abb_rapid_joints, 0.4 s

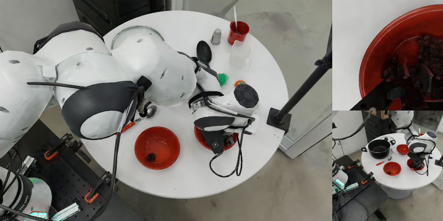R joints -22 56 -6 -94 18 148 -19, 585 -290 27, 2 8 -100, 36 93 8, 22. Camera 181 -385 950, 35 30 -89, 65 -76 0
MoveAbsJ [-21.6,55.5,-5.9,-94.4,18.2,148.2,-19.2], vmax, fine, tool0;
g_MoveTo 21.8;

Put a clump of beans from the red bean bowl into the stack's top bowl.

MoveAbsJ [-16.2,45.4,-6.0,-100.5,12.7,144.9,-20.4], vmax, fine, tool0;
g_MoveTo 0.1;
